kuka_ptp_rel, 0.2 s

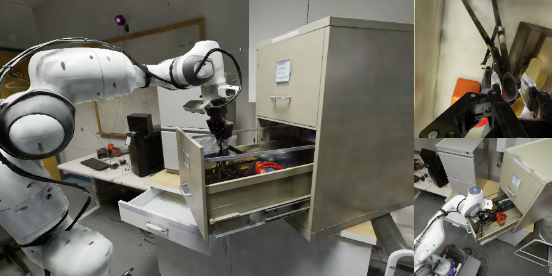R joints 7 -16 -24 -102 -8 96 10, 468 -192 369, 14 -6 -99, 44 90 1, 32. Camera -159 -539 586, 81 53 -24, 54 -84 -5

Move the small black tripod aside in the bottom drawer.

PTP_REL {A1 0.01, A2 -1.19, A3 -0.09, A4 -1.14, A5 0.11, A6 0.04, A7 -2.63}
GRIP(0.0)
